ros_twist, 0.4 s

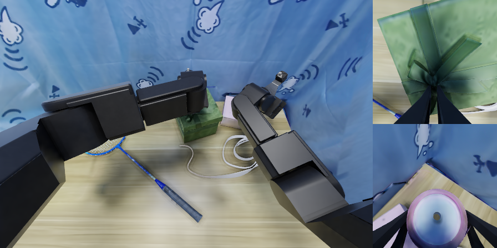R 619 -289 136, 36 -62 -69, -81 -58 10, 75. L 575 10 153, 16 0 -99, 6 -100 1, 8. Base. Camera 218 23 636, 53 1 -85, 0 -100 -1

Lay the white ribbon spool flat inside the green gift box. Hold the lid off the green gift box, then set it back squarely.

right_twist: {linear: {x: 0.005, y: 0.222, z: 0.003}, angular: {x: 0.20, y: 0.25, z: 0.87}}
right_gripper: {position: 0.068}
left_twist: {linear: {x: -0.007, y: 0.058, z: 0.092}, angular: {x: 0.00, y: -0.01, z: 0.00}}
left_gripper: {position: 0.004}
cmd_vel: {linear: {x: 0.000, y: 0.000}, angular: {z: -0.009}}
